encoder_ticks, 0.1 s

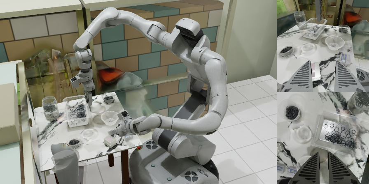R joints 84 -63 -156 -92 156 -56 -41, 437 -400 150, 0 0 -100, -17 -99 0, 27. L joints 8 40 61 -104 -25 32 -50, 434 -126 99, -6 -77 -64, -100 8 0, 79. Base. Camera 1199 959 1276, -54 -62 -56, -75 66 0
3008,1333,269,1000,3821,1408,1582,27,2139,2498,2738,867,1760,2409,1480,79,0,0,2048

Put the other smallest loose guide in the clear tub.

2993,1358,297,1095,3825,1342,1606,29,2139,2498,2738,867,1760,2409,1480,80,0,0,2048
